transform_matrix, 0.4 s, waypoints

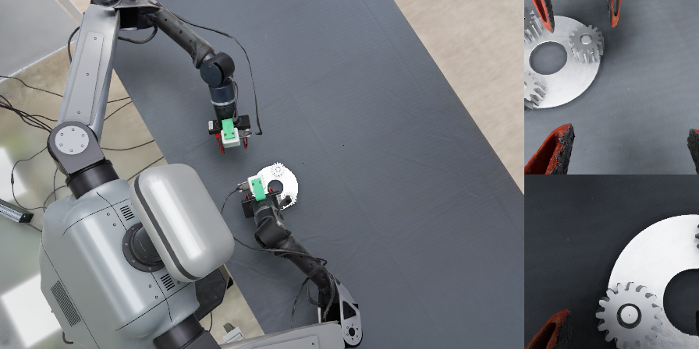R 278 -2 70, 13 48 -86, 96 -27 0, 57. L 285 143 138, -25 -66 -71, -93 36 -1, 56. Camera 246 -61 1231, 6 9 -99, 86 -52 0
right matrix: 0.233 0.963 0.132 0.278 0.833 -0.268 0.484 -0.002 0.502 -0.003 -0.865 0.070; gripper: 0.057
left matrix: -0.263 -0.931 -0.251 0.285 -0.662 0.364 -0.655 0.143 0.702 -0.006 -0.712 0.138; gripper: 0.056

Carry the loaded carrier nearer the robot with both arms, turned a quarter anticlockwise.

right matrix: 0.359 0.876 0.323 0.286 0.701 -0.482 0.526 0.008 0.616 0.038 -0.787 0.067; gripper: 0.058
left matrix: -0.265 -0.931 -0.252 0.284 -0.662 0.366 -0.655 0.143 0.701 -0.007 -0.713 0.138
